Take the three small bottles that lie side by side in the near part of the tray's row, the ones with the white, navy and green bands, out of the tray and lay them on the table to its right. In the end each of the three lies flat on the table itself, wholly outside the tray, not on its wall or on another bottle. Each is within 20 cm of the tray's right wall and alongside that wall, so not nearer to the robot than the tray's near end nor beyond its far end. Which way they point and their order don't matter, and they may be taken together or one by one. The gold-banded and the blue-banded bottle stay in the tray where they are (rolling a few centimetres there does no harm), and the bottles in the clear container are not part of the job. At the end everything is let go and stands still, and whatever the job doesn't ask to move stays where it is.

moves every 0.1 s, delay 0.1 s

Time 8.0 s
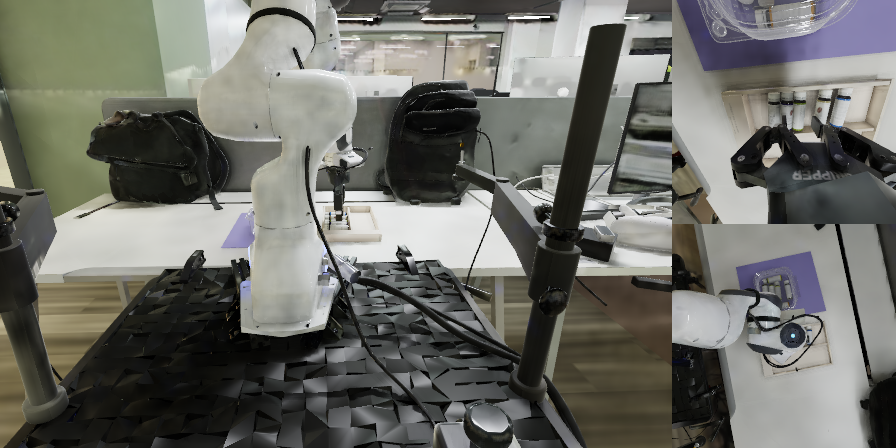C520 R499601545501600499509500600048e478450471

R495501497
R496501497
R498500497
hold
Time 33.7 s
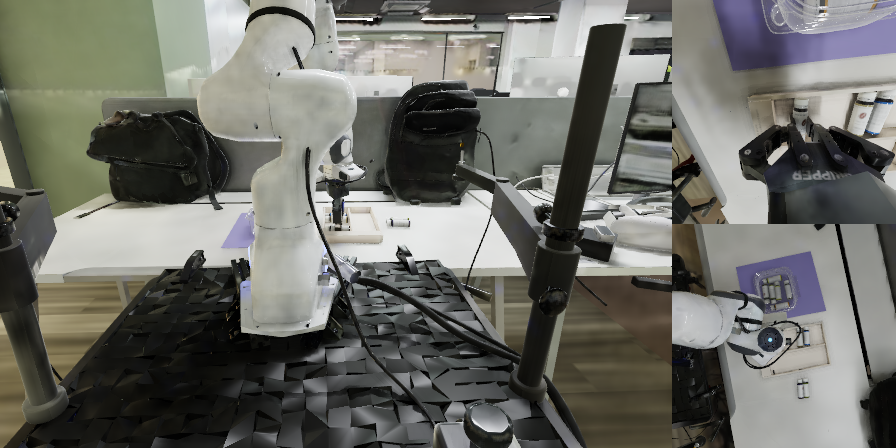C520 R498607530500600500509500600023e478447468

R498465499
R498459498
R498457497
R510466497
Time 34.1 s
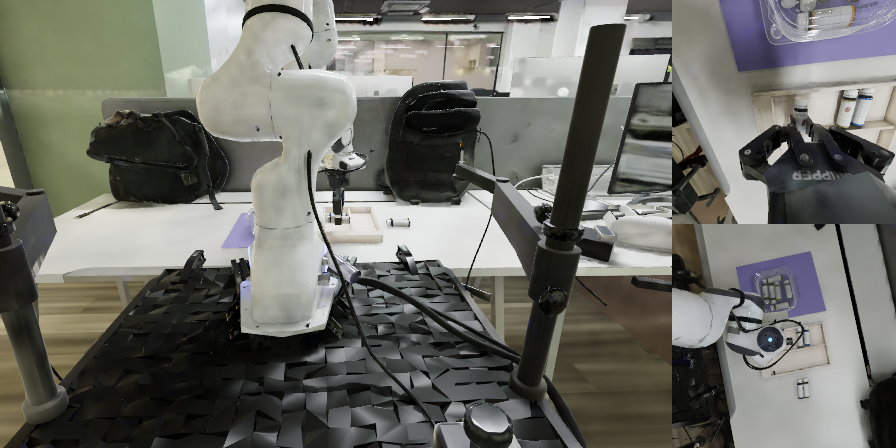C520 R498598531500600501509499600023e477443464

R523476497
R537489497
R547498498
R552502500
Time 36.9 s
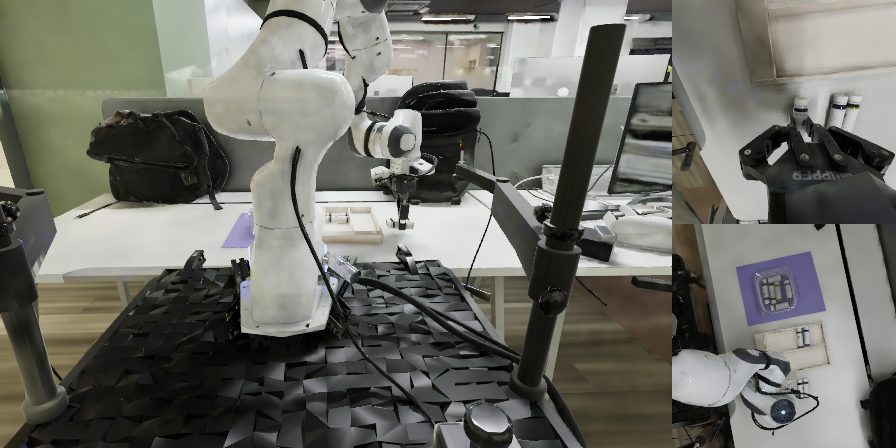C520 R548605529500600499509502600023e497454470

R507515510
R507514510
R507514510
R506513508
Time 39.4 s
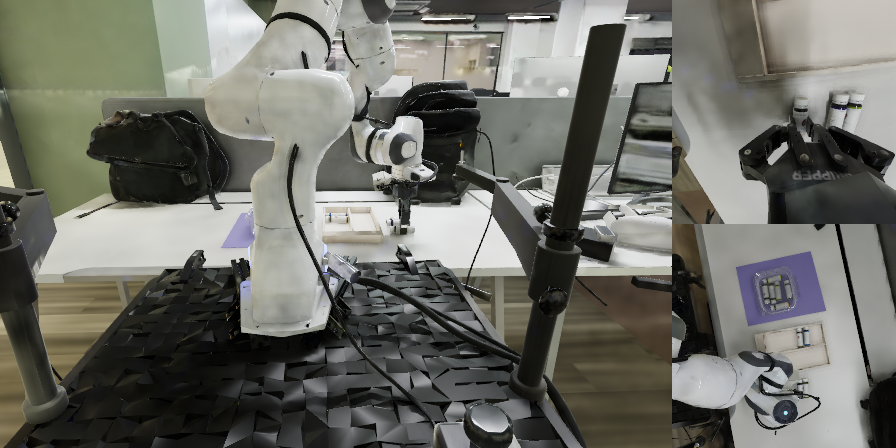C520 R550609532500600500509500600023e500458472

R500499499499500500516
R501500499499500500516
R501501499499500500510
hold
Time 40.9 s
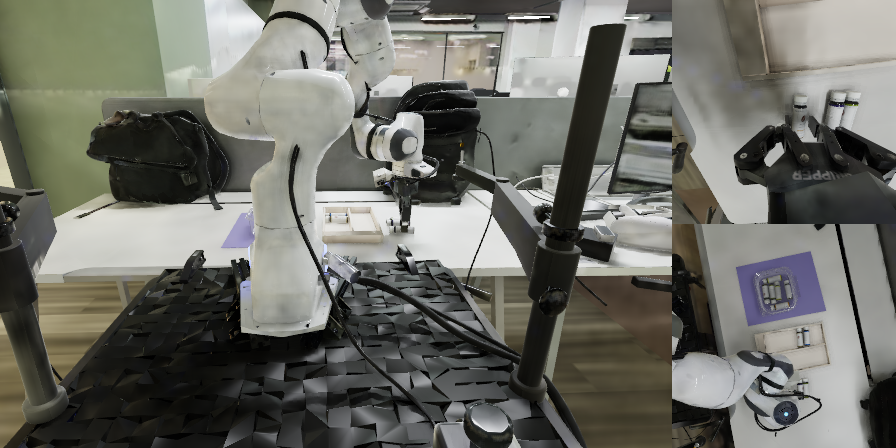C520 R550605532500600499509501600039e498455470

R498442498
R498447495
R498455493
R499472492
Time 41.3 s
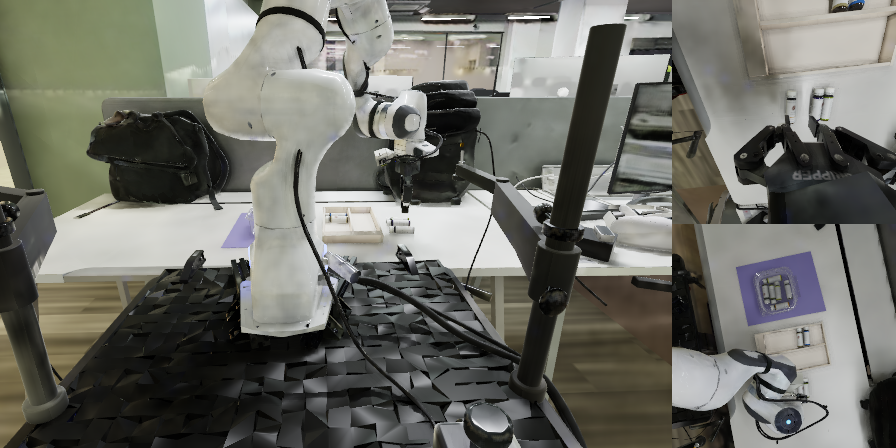C520 R550589534498600501509499600039e495448465

R500487492
R501497492
R502501493498501497500
R503501495498501497500
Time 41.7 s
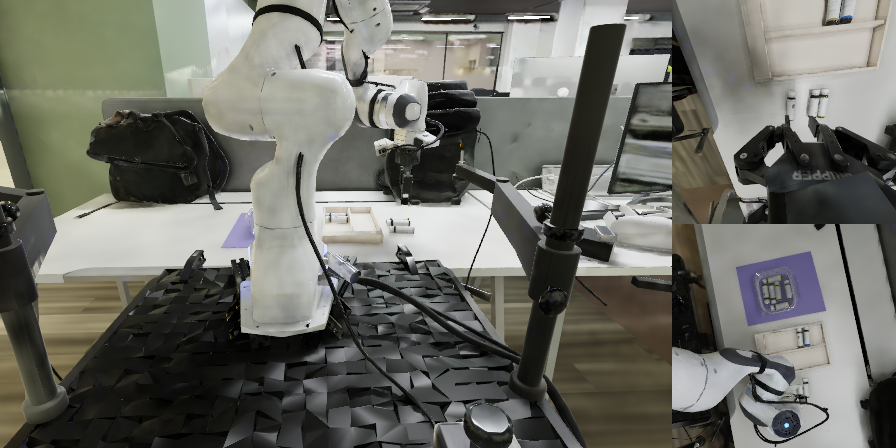C520 R549584533497600501509499600039e493444461

R504500496499500497500
R503499498
R503499499
R502498500
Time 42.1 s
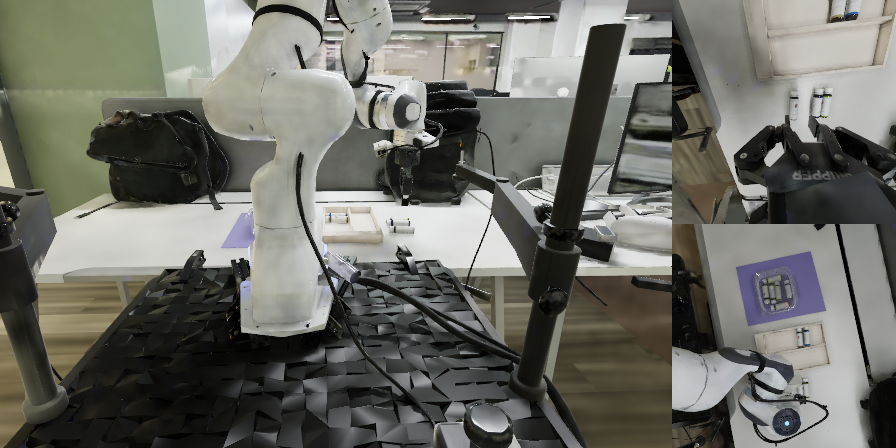C520 R549585532499600499509501600039e493444461

R501498500
hold
hold
hold
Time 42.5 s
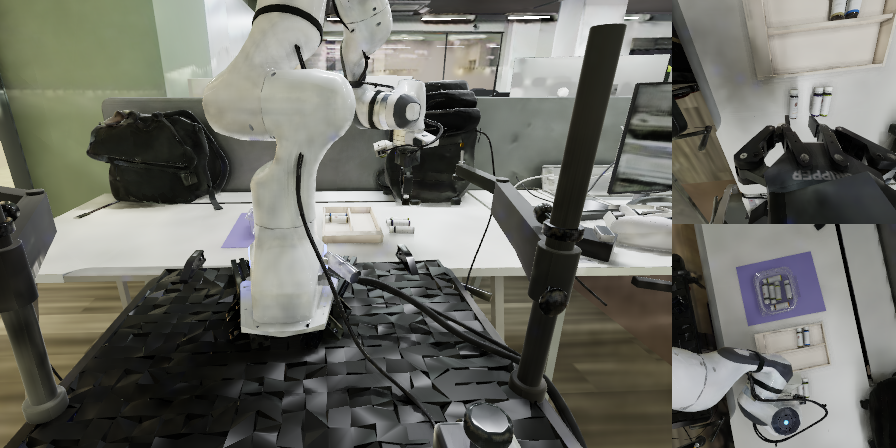C520 R550584532500600500509500600039e493444461

hold
hold
hold
hold
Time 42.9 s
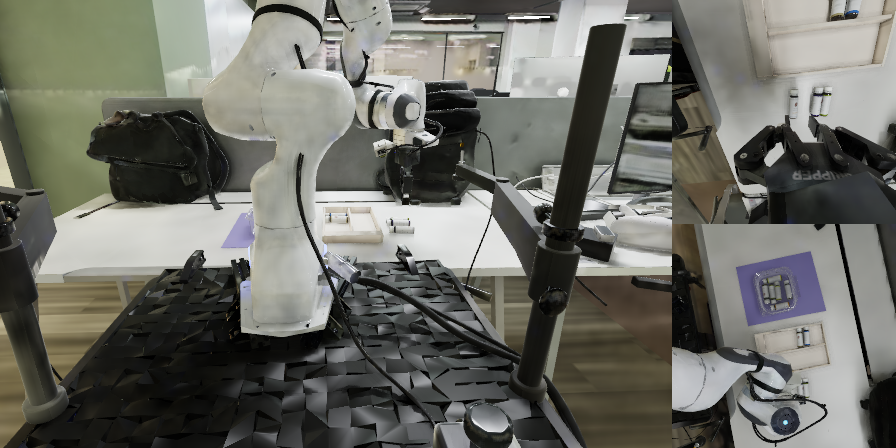C520 R550584532500600500509500600039e493444460

hold
hold
hold
hold
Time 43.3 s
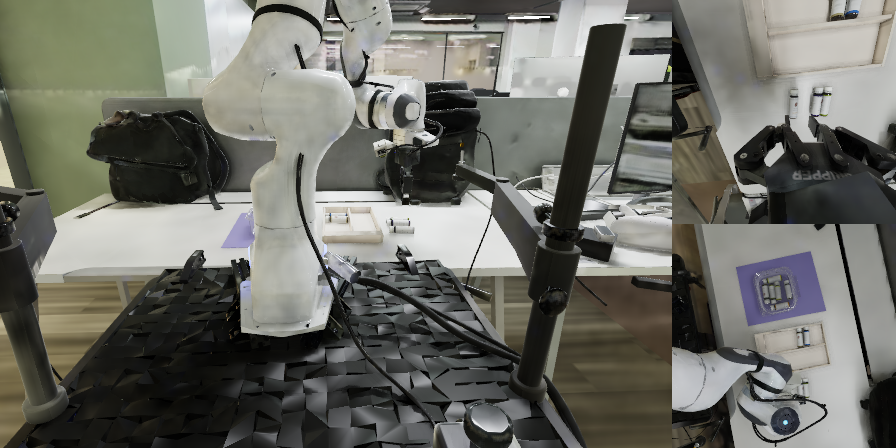C520 R550584532500600500509500600039e493444460

hold
hold
hold
hold
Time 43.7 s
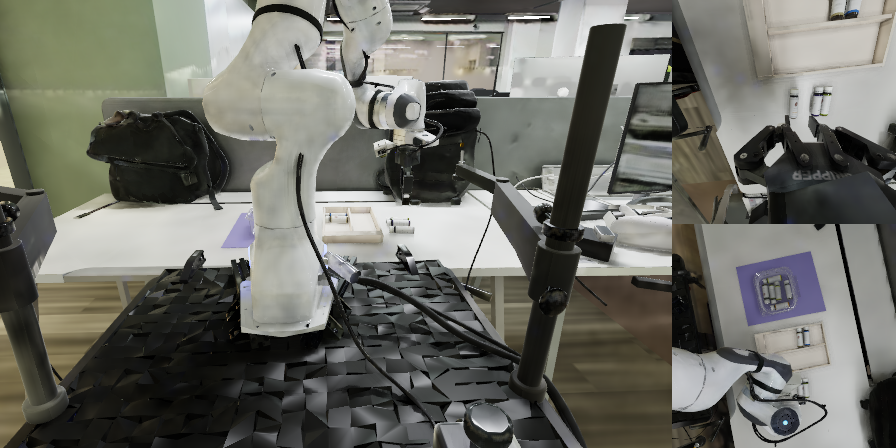C520 R550584532500600500509500600039e493444460

hold
hold
hold
hold
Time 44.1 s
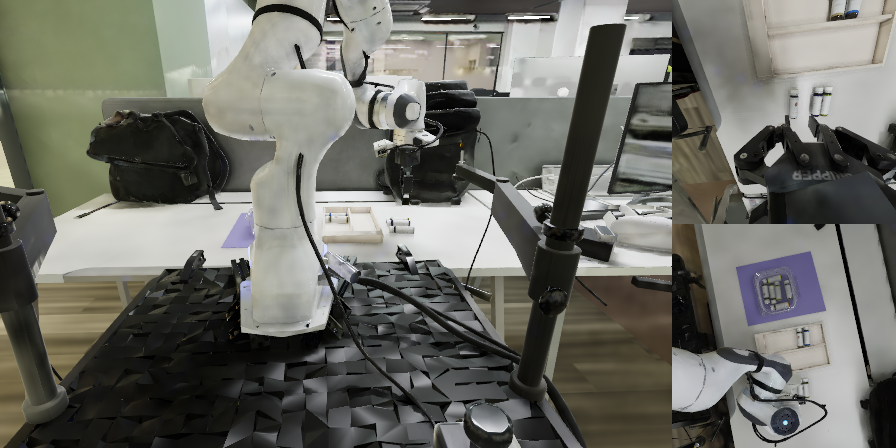C520 R550584532500600500509500600039e493444460

done
